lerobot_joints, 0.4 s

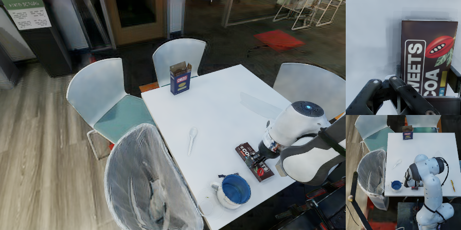R joints 18 32 -1 -147 10 178 8, 408 105 13, 0 0 -100, 4 100 0, 64. Camera 286 562 672, 59 -29 -76, -43 -90 2
{"j1.pos": 17.8, "j2.pos": 31.6, "j3.pos": -1.2, "j4.pos": -146.6, "j5.pos": 9.6, "j6.pos": 178.5, "j7.pos": 8.4, "grip.pos": 73}

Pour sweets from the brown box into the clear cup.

{"j1.pos": 19.5, "j2.pos": 25.1, "j3.pos": -2.8, "j4.pos": -149.0, "j5.pos": 9.3, "j6.pos": 174.1, "j7.pos": 8.9, "grip.pos": 27}
